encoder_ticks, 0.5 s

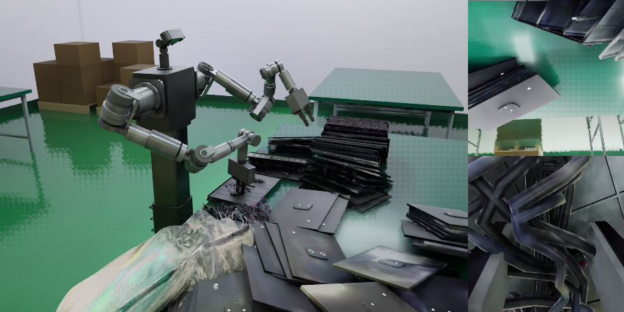R joints 151 -113 -147 -49 44 101 -1, 337 81 40, -7 4 -100, 86 -50 -8, 28. L joints -149 -86 139 -99 -25 110 130, 635 221 390, 54 -5 -84, 12 99 2, 80. Camera 944 -1677 905, -32 88 -34, 94 34 0
3761,759,377,1491,2548,3194,2041,28,355,1064,3631,923,1761,3301,3532,80

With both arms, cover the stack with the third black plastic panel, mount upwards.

3784,757,401,1458,2556,3247,2058,44,355,1064,3631,923,1761,3301,3532,79
